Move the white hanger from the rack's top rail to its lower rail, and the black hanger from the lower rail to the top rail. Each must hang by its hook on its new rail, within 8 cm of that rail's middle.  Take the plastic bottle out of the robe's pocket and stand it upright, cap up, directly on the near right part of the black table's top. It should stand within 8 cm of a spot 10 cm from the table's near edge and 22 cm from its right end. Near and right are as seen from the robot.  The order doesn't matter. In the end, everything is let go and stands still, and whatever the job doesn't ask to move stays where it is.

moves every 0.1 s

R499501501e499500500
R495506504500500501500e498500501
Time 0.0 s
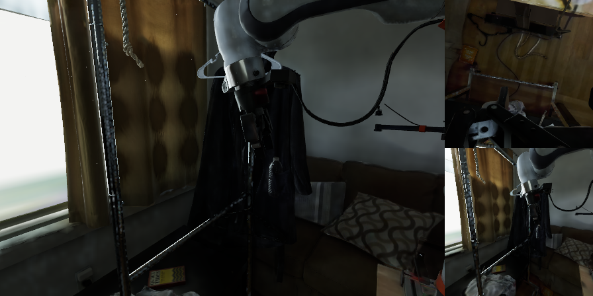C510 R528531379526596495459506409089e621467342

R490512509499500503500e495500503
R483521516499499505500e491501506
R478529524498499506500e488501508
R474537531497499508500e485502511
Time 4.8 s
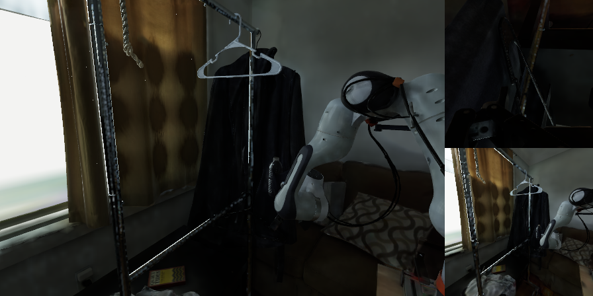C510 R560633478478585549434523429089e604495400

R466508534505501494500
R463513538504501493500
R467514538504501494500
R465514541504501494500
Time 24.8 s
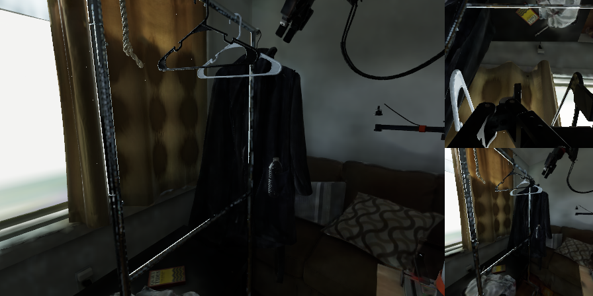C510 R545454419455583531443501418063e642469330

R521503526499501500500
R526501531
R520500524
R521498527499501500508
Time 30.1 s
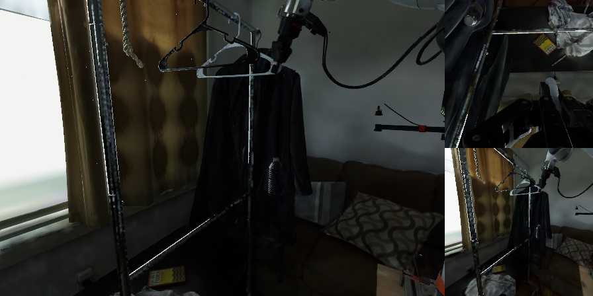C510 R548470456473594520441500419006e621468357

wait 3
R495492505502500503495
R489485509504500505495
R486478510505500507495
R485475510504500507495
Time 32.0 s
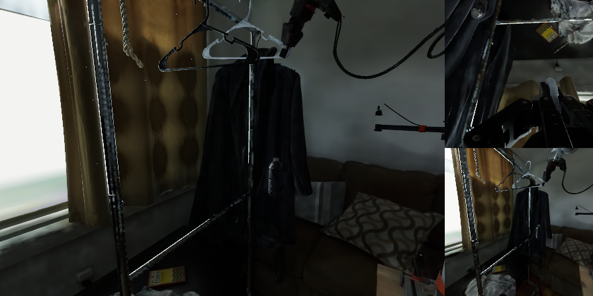C510 R554457452467591526439501421006e624468353

R513506487
R511506489
R509507491
R507507493
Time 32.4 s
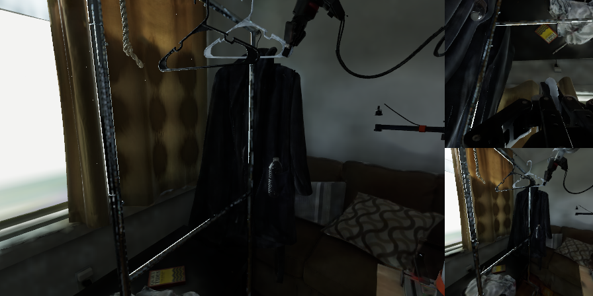C510 R556457451467591526439500421006e626467352

R506507494
R506507494
R506506494
R505505495
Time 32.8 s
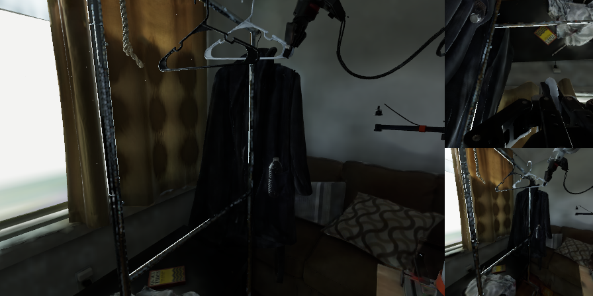C510 R557458450467591525439500420006e627467351

R504503496
R503502497
hold
hold
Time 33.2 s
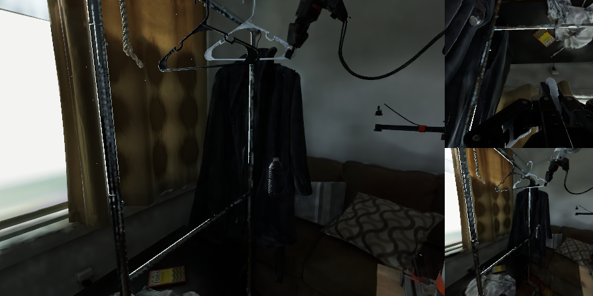C510 R558459449467591524441500420006e628467350

R498500501
R498499502
R498499502
R499499503
R499499503
R499499502
R498499502
R498499502
R498499502
R498499502
R498499502
R498499502
R498498502
R499498502
R499498501
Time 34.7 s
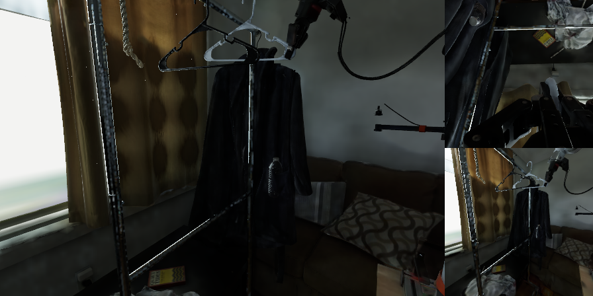C510 R558459449467591524441500419006e628467350

R499498501
hold
hold
hold
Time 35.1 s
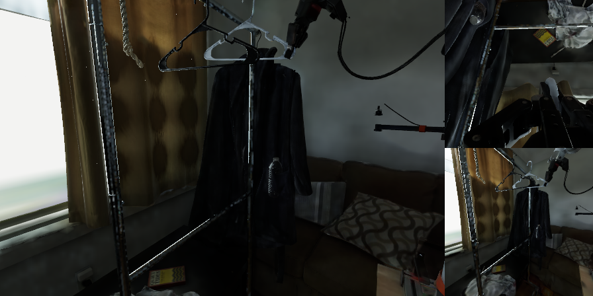C510 R558459449467591524441500419006e628467350

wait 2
R510510493498500497495
R520519487496500494495
R530529480493500491495
R529527480494500492495
R528534479493500490495
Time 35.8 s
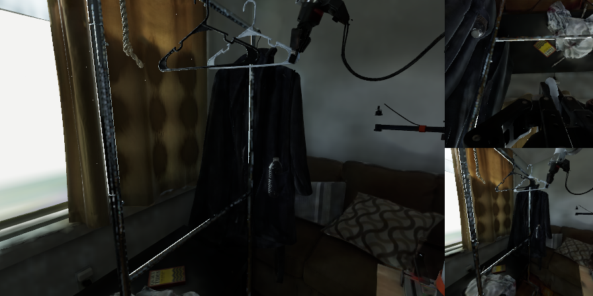C510 R562464448472594520440500420006e628467349

R527541480492500488495
R526550480490500486495
R521542483492499488495
R520543484491499488495
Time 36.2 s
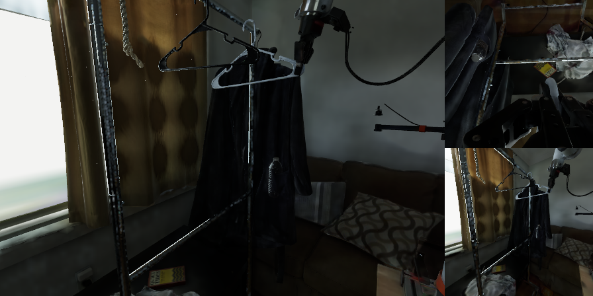C510 R566475445482597513440499420006e629467348

R520545484491499487495
R521550484490500485495
R518541487492500488495
R517542488491500487495
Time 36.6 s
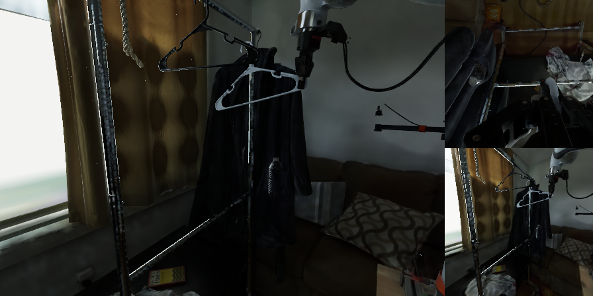C510 R569486444492600505440499420006e629467348

R518544488491500486495
R520549487490500485495
R517539489492500487495
R517540489491500487495
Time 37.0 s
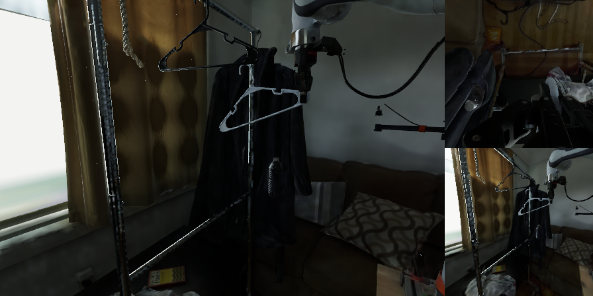C510 R572498443503600496440499420006e627467350

R518541488491500486495
R520546487490500485495
R517538488492500487495
R517539488491500487495
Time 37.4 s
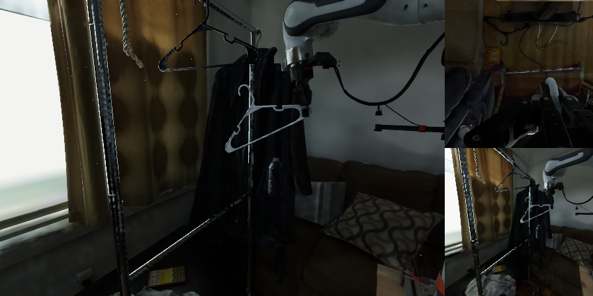C510 R574510442514598488439499420006e624467352

R518540488491500486495
R520544487490500484495
R518536488492500487495
R516537488492500487495
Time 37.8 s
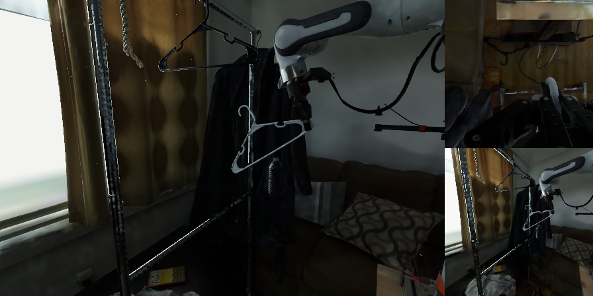C510 R577522441524595480439498421006e621468356

R516539488492500487495
R518543487492500486495
R516534487493500489495
R513536487495500490495
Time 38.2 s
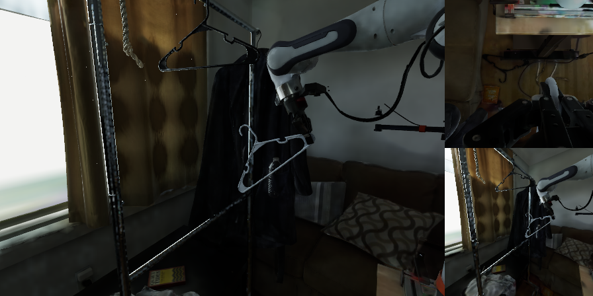C510 R579534440533590472439497421006e618469359

R511538488497500492495
R511543488498500492495
R509535490499500493495
R507537489500501495495
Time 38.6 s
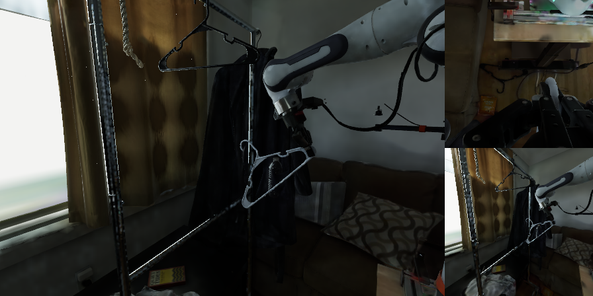C510 R580545438538587468440497420006e616470361

R505540488502501496495
R503545486502501497495
R504536485502501497495
R501536481503501498495
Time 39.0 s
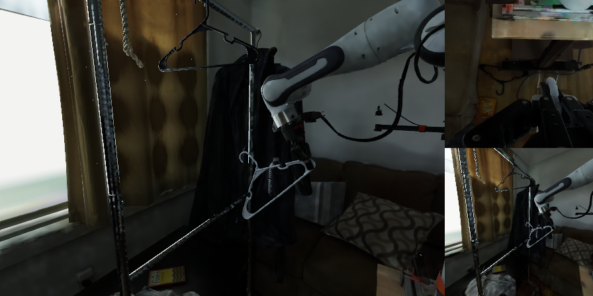C510 R580556437539587468440497420006e615470361

R498537479503501499495
R495541475504500500495
R496533476503501500495
R494533472504501502495
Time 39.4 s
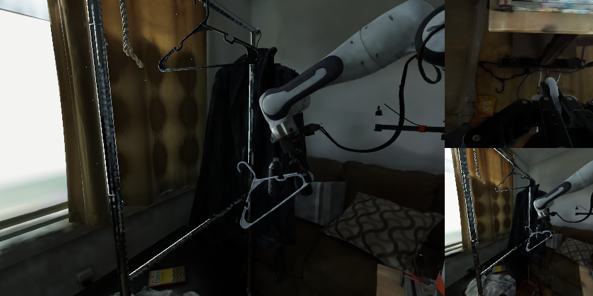C510 R578567434539587470442498419006e615470361

R491533469504500503495
R489536465505500504495
R492527467504500503495
R492528465505500504495
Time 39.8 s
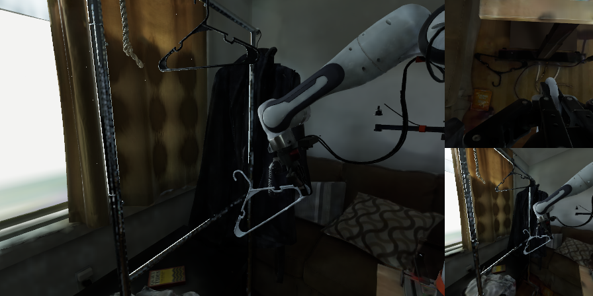C510 R574578430536589473443498418006e615470360

R492529465505500505495
R490534463506500506495
R495526466505501504495
R494528466505501504495
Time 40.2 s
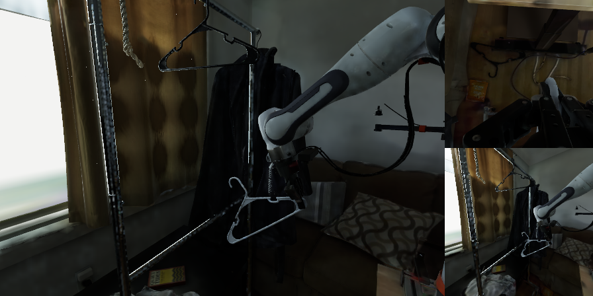C510 R569587424532592477445499417006e615469358

R493530466505501506495
R491534464506501507495
R495527467505501505495
R495528466505501506495
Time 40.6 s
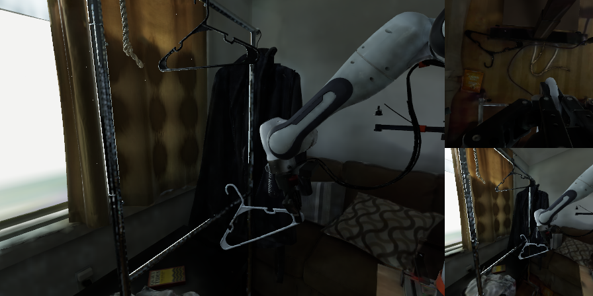C510 R565597419527594481445499416006e615469357

R493530467506501507495
R491534465507501509495
R496526468506501506495
R495528468506501507495
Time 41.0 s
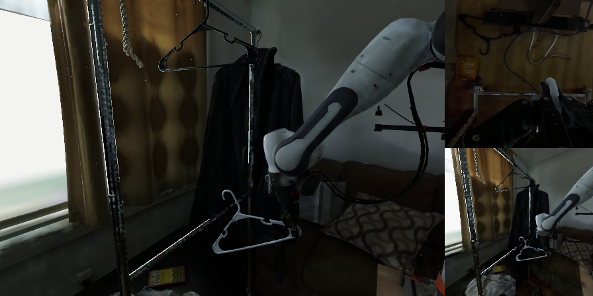C510 R561607414520597487446499416006e614469357

R492530469506501508495
R489535467507501509495
R494528470505501506495
R491531471505502507495
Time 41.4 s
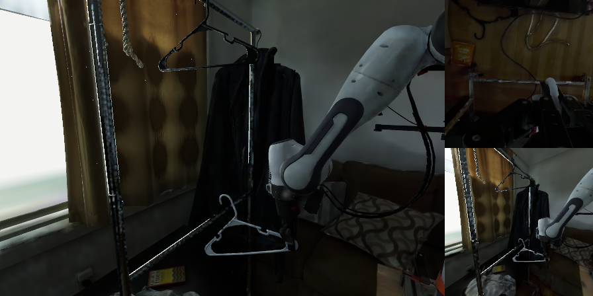C510 R557616409511599493447500415006e612469357

R487533473505502508495
R482537473506502510495
R488531475504502507495
R487532475505502507495
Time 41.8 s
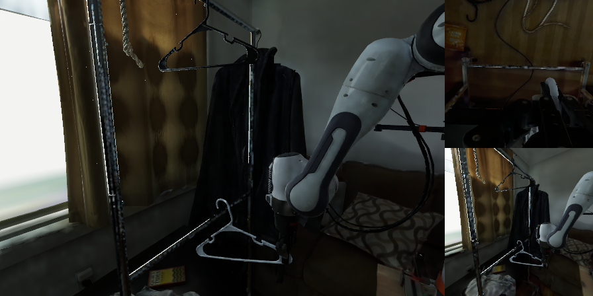C510 R550625405501600499447500415006e607471360

R483533476506503508495
R479536475507503510495
R486530476504502507495e473513515
R485532477504501507495e467518514
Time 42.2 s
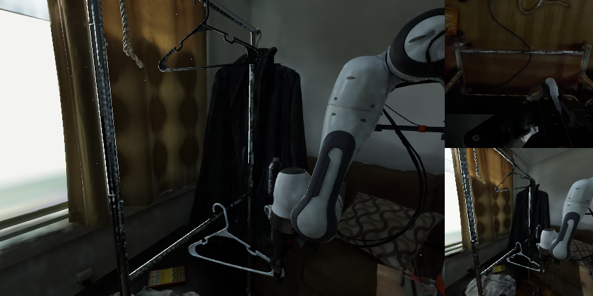C510 R543634401492600505445500416006e597476364

R482532479505501509495
R478535480507501511495
R485529480505500508495
R482524491503500505495
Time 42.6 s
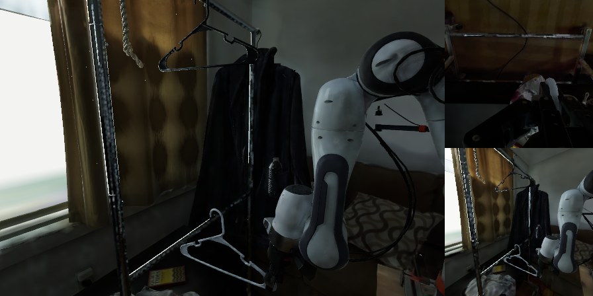C510 R537643398482598511446500416006e586483367

R475516506502501503495
R466511519503501503495
R471507517502501503495
R472513515502501503495
